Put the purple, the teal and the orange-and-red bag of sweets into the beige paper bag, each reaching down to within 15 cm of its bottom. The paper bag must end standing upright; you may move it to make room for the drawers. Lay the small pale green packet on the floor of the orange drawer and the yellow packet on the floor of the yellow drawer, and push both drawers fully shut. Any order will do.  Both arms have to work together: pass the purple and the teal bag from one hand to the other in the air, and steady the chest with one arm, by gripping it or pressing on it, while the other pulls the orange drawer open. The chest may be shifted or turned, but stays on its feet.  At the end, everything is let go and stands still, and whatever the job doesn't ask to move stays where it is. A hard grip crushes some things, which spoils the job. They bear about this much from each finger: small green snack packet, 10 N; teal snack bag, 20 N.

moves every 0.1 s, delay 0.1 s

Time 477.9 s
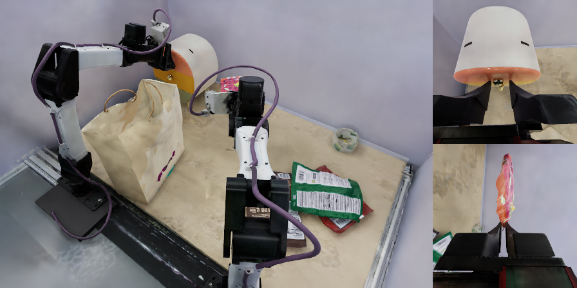C548 R526633421497533594501406533008 L454655501557543571577503436042

R499508499
R499506498
R499504498
R500502499
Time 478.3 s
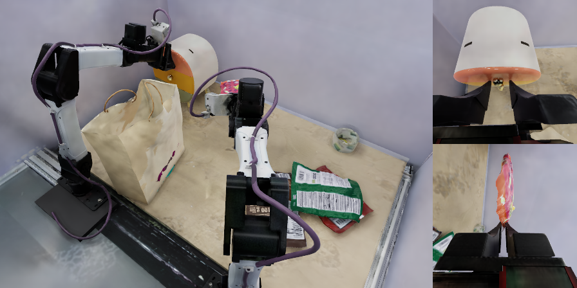C548 R526635421497535594501406535007 L454655501557543571577503436042

hold
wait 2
R491491493503494504494 L495497492
R483482488506488508494 L489493486
R470467478512478514494 L483490478
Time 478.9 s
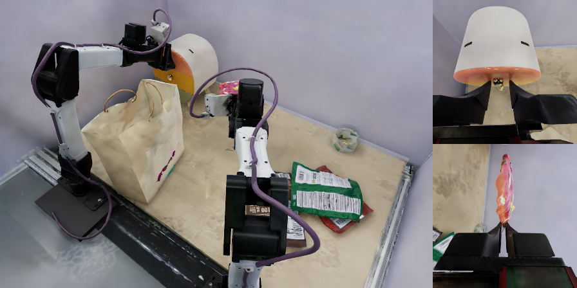C548 R524637420492536593501407536007 L454655500557543570577503436042

R460447470519471519494 L480486473
R454431465524466523494 L484482467492500498530
R448424464527462525494 L490483464483501497530
R445428466526461525494 L497481452470503494523
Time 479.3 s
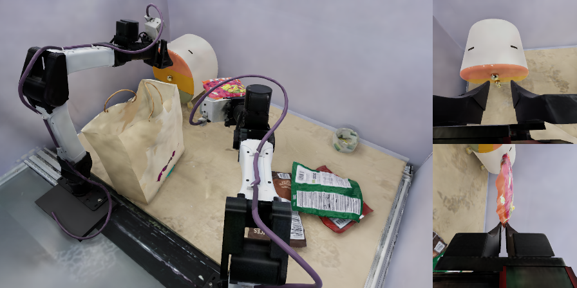C548 R514625411463517591512403523007 L453645491562539568574501433071

R445435465524460524494 L502473442460504491500
R453446469519466520494 L505465430454505488500
R462452471517471517494 L506463420449506488500
R476462478512481511494 L507467414446506488500
